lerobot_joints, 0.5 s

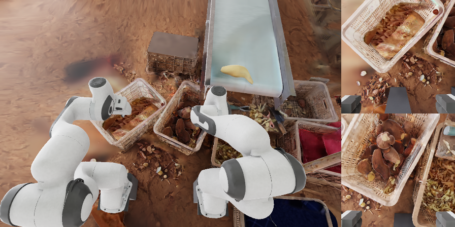R joints 3 -20 4 -159 1 140 50, 369 -238 557, 1 -1 -100, 2 -100 1, 78. L joints 1 -37 -1 -160 0 121 44, 323 284 633, -3 1 -100, 0 -100 -1, 78. Camera -124 -35 1535, 46 1 -89, 4 -100 1
{"right_j1.pos": 3.3, "right_j2.pos": -19.5, "right_j3.pos": 4.4, "right_j4.pos": -159.5, "right_j5.pos": 1.4, "right_j6.pos": 140.1, "right_j7.pos": 50.3, "right_grip.pos": 100, "left_j1.pos": 0.6, "left_j2.pos": -37.2, "left_j3.pos": -1.1, "left_j4.pos": -160.0, "left_j5.pos": 0.1, "left_j6.pos": 120.9, "left_j7.pos": 44.5, "left_grip.pos": 100}

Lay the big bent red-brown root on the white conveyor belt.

{"right_j1.pos": 4.6, "right_j2.pos": -2.5, "right_j3.pos": 7.2, "right_j4.pos": -154.4, "right_j5.pos": 1.5, "right_j6.pos": 151.5, "right_j7.pos": 54.6, "right_grip.pos": 100, "left_j1.pos": 0.6, "left_j2.pos": -37.2, "left_j3.pos": -1.1, "left_j4.pos": -160.0, "left_j5.pos": 0.1, "left_j6.pos": 120.9, "left_j7.pos": 44.5, "left_grip.pos": 100}
